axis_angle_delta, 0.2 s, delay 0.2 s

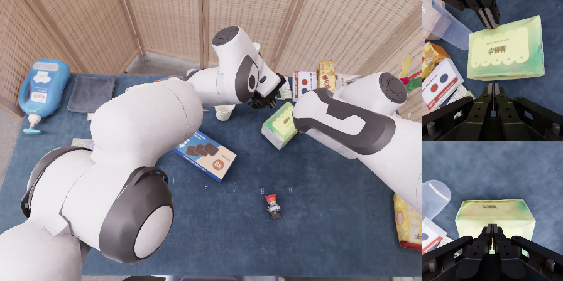R 627 -241 105, 18 20 -96, -76 65 -1, 1. L 699 -148 100, 0 -54 -84, -71 60 -38, 1. Camera 261 20 819, 36 2 -93, 11 -99 2

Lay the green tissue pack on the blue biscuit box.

right position: 0.1 0.0 0.0; rotation: 0.84 0.30 0.45 0.4; gripper: 0.0
left position: 0.0 0.0 -0.1; rotation: 0.98 0.20 0.01 0.3; gripper: 0.0
